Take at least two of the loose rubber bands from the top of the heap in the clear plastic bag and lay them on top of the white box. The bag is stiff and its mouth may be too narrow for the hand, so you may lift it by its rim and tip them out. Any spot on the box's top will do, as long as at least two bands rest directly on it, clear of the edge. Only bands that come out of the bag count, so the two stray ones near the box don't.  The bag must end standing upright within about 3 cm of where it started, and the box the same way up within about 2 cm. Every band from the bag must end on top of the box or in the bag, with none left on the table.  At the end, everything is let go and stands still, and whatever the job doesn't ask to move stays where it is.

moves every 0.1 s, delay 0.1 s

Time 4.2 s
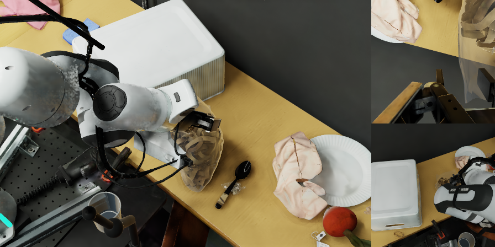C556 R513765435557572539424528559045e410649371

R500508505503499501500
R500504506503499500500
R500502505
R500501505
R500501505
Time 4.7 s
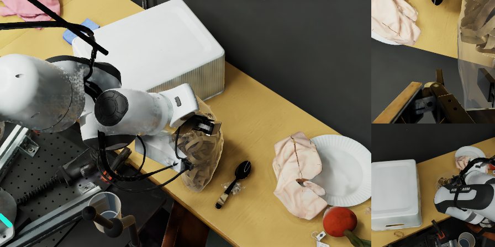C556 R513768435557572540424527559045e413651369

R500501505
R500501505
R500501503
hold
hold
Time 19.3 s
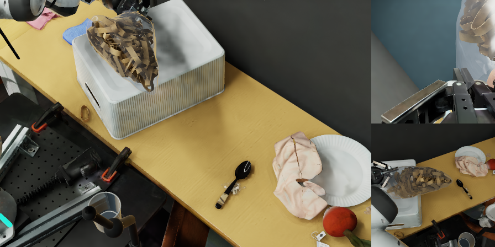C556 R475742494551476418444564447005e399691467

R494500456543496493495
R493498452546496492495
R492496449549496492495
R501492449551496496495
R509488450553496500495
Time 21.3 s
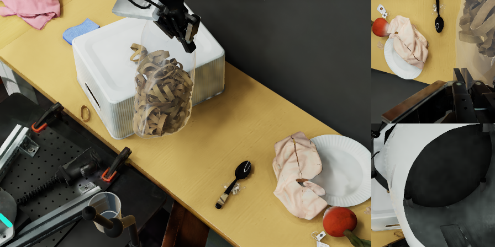C556 R502733461537589475432544558005e390640402

R502494506503497499495
R502494505503497499495
R502494505503497499495
R502495504503498499495
R501496502
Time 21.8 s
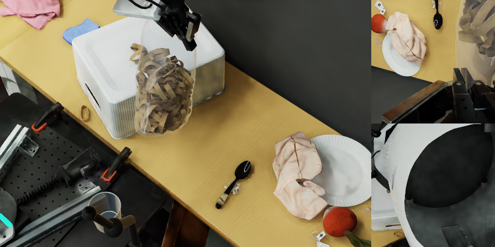C556 R502732462538590478431543558005e390640402

hold
hold
hold
hold
hold
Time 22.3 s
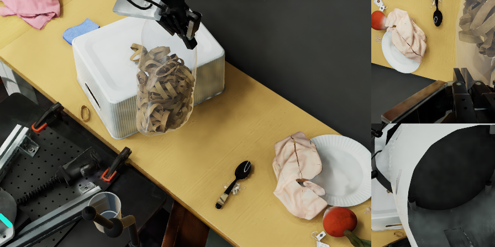C556 R502731463539590480431543558005e389640401

hold
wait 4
R509496499503499503495
R517493498506497507495
R525493491512494505495
R530494484516492502495
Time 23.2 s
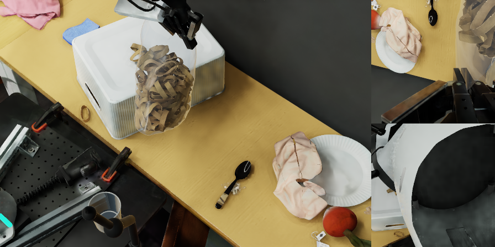C556 R503731463535592485428537558005e389640400

R526501476518491496495
R515508471519491492495
R504513469520491489495
R495516470520491488495
R491517472519492488495
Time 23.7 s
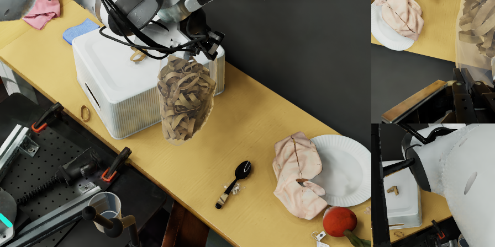C556 R514731455541591508424530558005e388640395

R490517474518493489495
R491518479516493490495
R492518483514494491495
R493519488511495493495
R494519491509495494495
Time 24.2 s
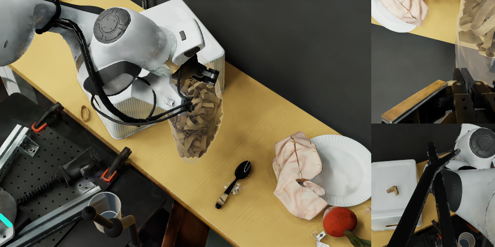C556 R514739442554578531424529559005e387640384

R496522494508495496495
R497524496507496497495
R498529497505497498495
R500532498504497499495
R501522502503498499495
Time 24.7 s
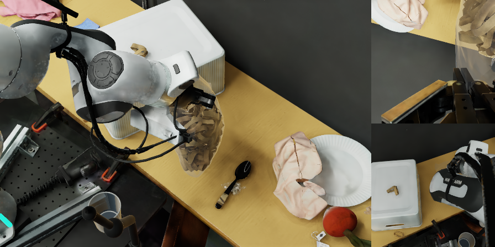C556 R513750436556574537424529558005e394643375

R502520503502498499495
R504518504502498498495
R505514503
R505514504
R505511504
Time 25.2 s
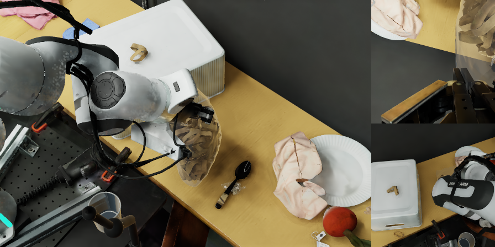C556 R512759435555574539423527558005e403646371

R506510505
R506506505
R506505505
R506504505
R507505504
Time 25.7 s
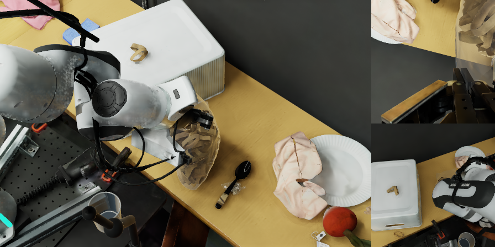C556 R511764435555574539423526558005e407649370

R507503504
R507502504
R507501504
R508499504
R508498503
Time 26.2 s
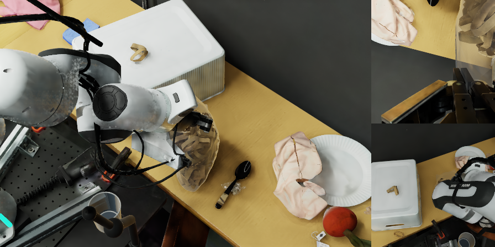C556 R511767435555574540423526558005e410650369

R508496503
R508496503
R508495503
R508495503
R508496503
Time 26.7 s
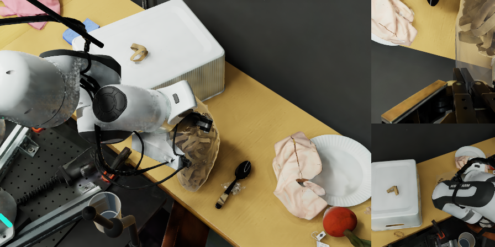C556 R511767435555573540423527558005e410650369

R507496502
R506497501
R504498500
hold
hold
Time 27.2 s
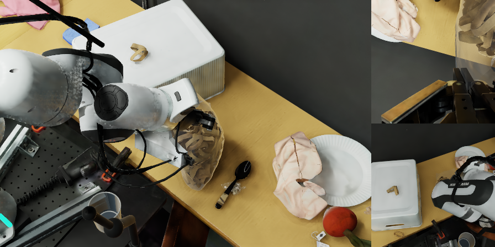C556 R513766436557572540423528557005e411651369

hold
hold
R499504500
R499509500
R499510501
R500508501
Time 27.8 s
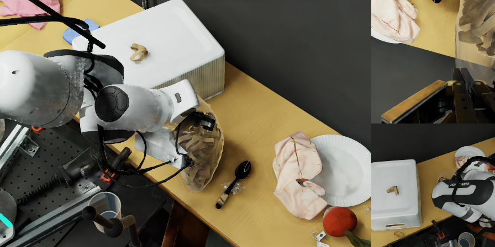C556 R513767436556573540423528557005e412651369

R500504501500501500540
R500503500500500500540
R499503500500500500537
R498503499500500501527
R497504499500500501518
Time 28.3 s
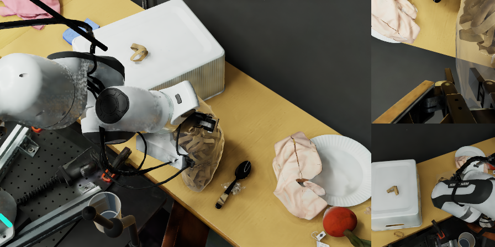C556 R514768436557572540423528558030e414652369

R497504498499500501509
R497503498
R497503499
R497502500
R497502500
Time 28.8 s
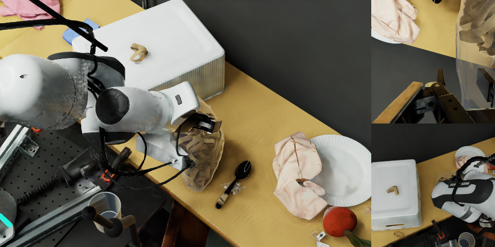C556 R514768436557572540423528558044e414652369

R498502499
R498502499
R498502499
R495492498
R491481497
R487470495
